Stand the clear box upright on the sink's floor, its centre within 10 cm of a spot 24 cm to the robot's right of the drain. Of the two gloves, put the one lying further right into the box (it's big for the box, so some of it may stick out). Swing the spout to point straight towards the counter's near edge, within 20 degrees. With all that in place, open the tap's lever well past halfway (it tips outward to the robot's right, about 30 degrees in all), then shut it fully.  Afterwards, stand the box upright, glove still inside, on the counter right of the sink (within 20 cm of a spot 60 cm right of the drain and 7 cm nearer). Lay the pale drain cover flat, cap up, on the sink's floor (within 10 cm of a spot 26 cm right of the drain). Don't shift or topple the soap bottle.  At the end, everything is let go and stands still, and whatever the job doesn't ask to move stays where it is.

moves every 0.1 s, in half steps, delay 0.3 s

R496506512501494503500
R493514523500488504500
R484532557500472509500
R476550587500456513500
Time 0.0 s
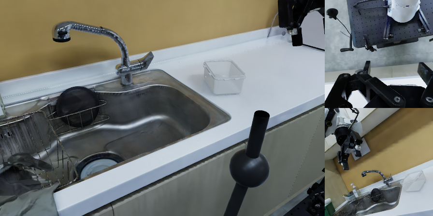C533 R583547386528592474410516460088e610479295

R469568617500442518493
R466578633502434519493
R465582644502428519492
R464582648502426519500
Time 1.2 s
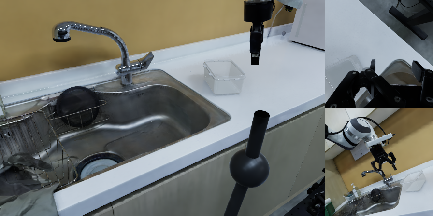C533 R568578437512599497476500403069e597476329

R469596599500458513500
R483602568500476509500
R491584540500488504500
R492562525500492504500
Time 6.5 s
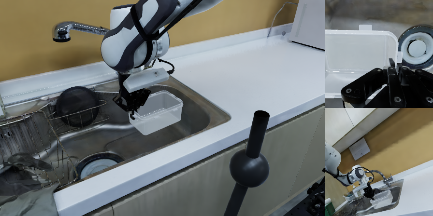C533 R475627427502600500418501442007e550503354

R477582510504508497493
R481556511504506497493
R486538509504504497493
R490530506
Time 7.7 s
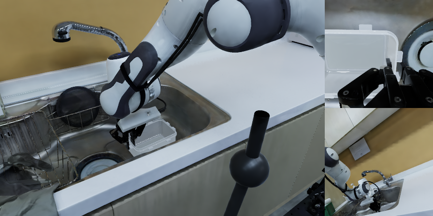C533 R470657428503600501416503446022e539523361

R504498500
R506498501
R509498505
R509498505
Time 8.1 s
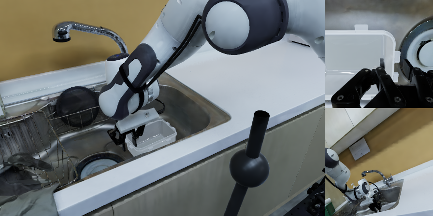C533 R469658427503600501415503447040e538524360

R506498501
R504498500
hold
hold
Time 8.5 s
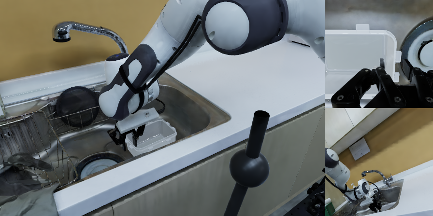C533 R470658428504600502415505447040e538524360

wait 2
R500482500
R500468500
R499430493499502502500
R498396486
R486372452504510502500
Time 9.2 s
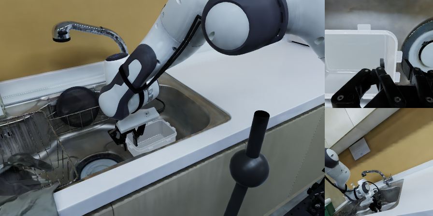C533 R470657428505600502416505447040e538523360

R478362419505516503500
R473366383509522505500
R472372362509526505500
R476378355509528505500
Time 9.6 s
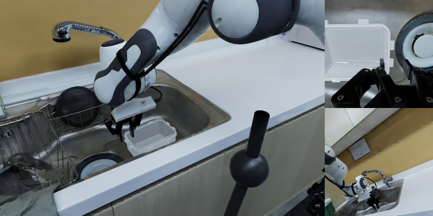C533 R466645428503600504414505449040e540517357

R479382357509528505500
R481394358509528505500
R478404358509526505500
R474426354508526506500
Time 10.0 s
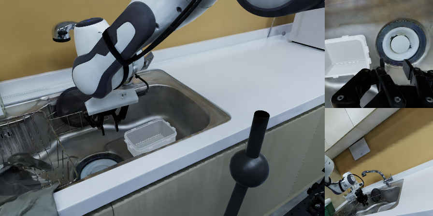C533 R455623407502600510407505463040e543504342

R469440349508526506500
R465460345508524506507
R460472342509524505507
R456482340509524505507
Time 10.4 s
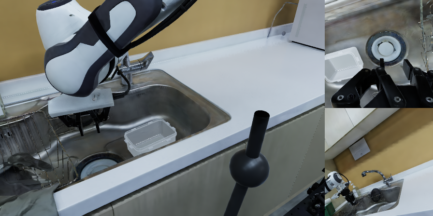C533 R448611388501599515403504475040e546497332

R452484343509524505500
R444482346509524505506
R436482348509522505500
R439508374507518504500
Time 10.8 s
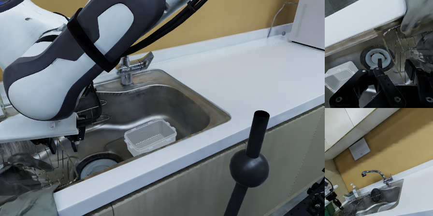C533 R440607363500598520401503488048e546495322

R443534397505516503500
R459564439504510502500
R471580469
R482574491
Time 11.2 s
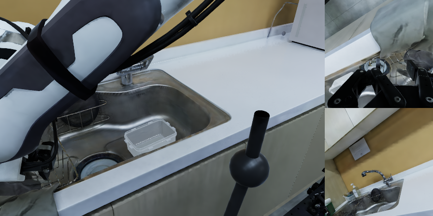C533 R432604340500597525400500500053e543497314

R483560498
R483538498
R484520496495496504500
R484508496495496504500
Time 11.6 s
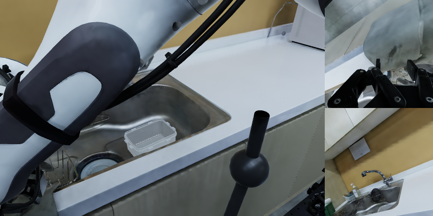C533 R430613334502596527400501504053e538502310

R485506494495496504500
R488506494495496504500
R489508495496496503500
R492508494
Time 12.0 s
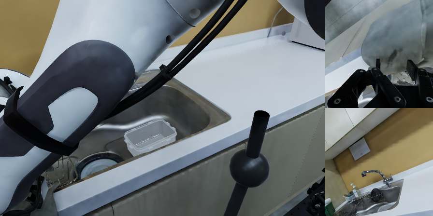C533 R429616335502596527400501504053e537504310

R496508495
R496506498
R498502499
hold
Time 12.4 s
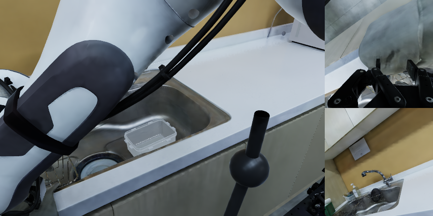C533 R428617334501596526400500504053e537504311

hold
hold
hold
hold
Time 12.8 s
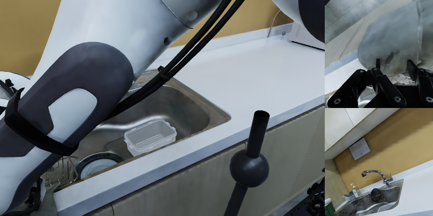C533 R428617334501597526400500503053e536504311

hold
R503502499500504500473
R505504496499508502473
R505504496499508502460
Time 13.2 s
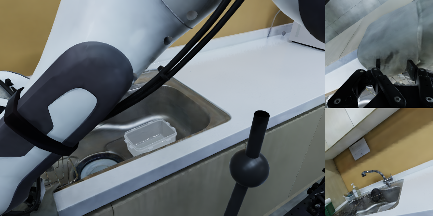C533 R428617334501597526400500502053e536504311

R502504496499508502460
R502506496499508502469
R502508496499508502479
R505496496498506499488
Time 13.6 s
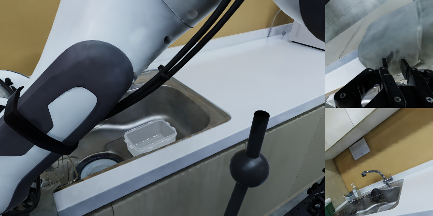C533 R428617334501597526400500502022e537504311

R504482497498504499490
R504456497498502499491
R505430498498502499491
R511388501498502499491
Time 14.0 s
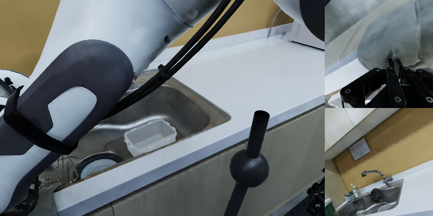C533 R428617334501597526400499505009e537504311

R516354504
R522332509
R532330512
R556350531496496495492
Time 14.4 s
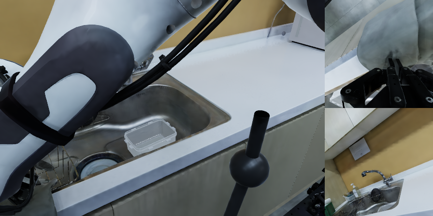C533 R427610334501597526400499506009e538502311

R576372548495496493492
R606402574493494492492
R631424590489494490492
R642446604485494490492
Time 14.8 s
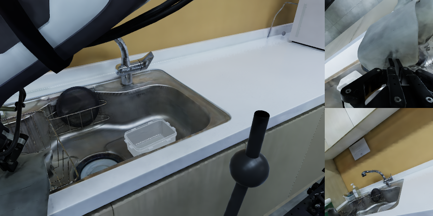C533 R430585337500597525400498508008e547493314

R645458608483494489492
R635476614480492490492
R622490617477492488492
R609504621476492490492
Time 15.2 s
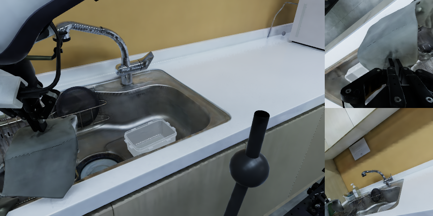C533 R444576355504597522400502508009e557487319

R598512624474492489492
R591516625474492489492
R585516627474492489492
R577518630476492490492
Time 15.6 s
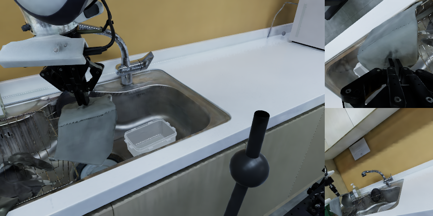C533 R458576374508599515400507506009e563484324

R567516633476492490492
R560514637476492490492
R556514641477492488492
R547520636479492489492
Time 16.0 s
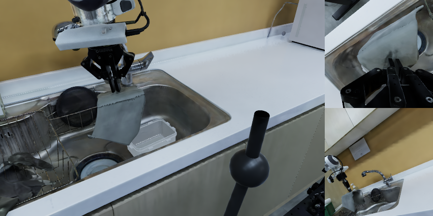C533 R473580399514599503401514504009e562486332

R538528632478492491492
R520546614481492493492
R507560600483492494492
R493574584485492494492
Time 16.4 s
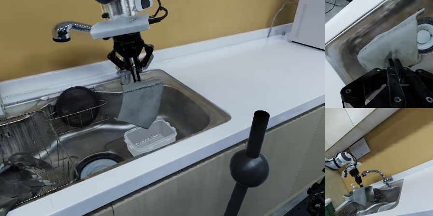C533 R483584418519598495402519501009e557491341

R483582572487494495492
R481568555490494497492
R481550542492494498492
R484520523494494499492
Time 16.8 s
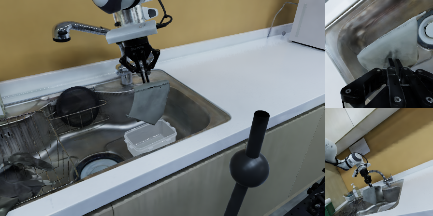C533 R487595433522597489402522499009e550502352

R484496510493494501492
R487482503494496504492
R490478497494496504492
R495480497494496504492
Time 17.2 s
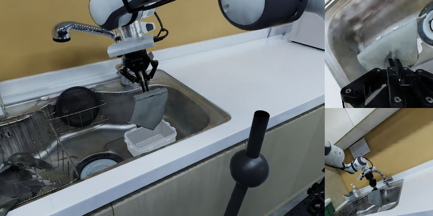C533 R485605440525596487403525497009e545512359

R496484495494496504492
R497488496
R498494499
hold
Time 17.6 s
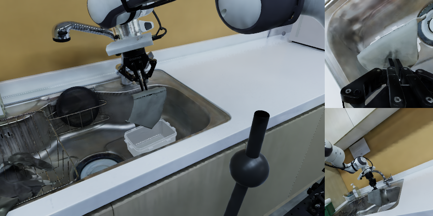C533 R484604440524596487403524496009e544513359

hold
hold
hold
hold
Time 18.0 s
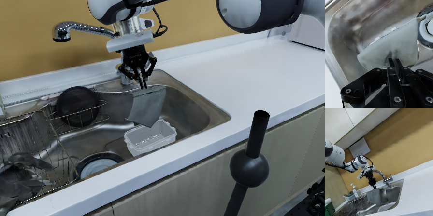C533 R484602440523596485403523495009e545514360

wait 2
R502514501
R502526501
R504562500501502498492
R506592501
R509612500
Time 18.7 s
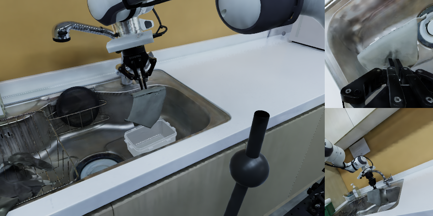C533 R484603440524596485403523495008e544514360

R513620497
R514614494
R514606489
R512594490
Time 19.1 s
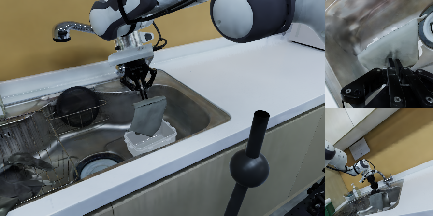C533 R485615440525596484403524494008e543518361

R508586493
R507578495
R509580496
R509576496
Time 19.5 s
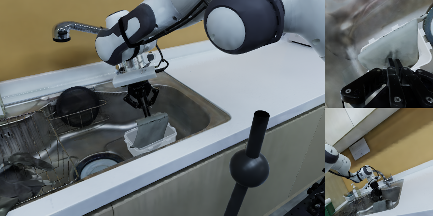C533 R486633439525595484403525494008e540524363

R509570496
R508564493
R509560491
R510552489
